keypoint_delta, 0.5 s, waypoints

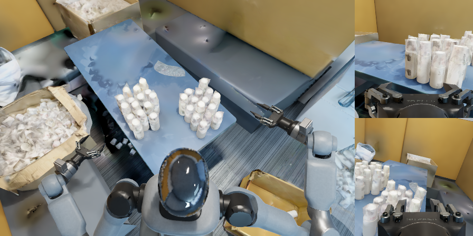R 374 843 500, -64 31 70, 67 -21 71, 48. L -411 1038 423, 42 29 86, 90 -1 -44, 103. Camera 1170, 1 88 47, 100 -1 0

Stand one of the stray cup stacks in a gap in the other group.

R340441593492533435456540450
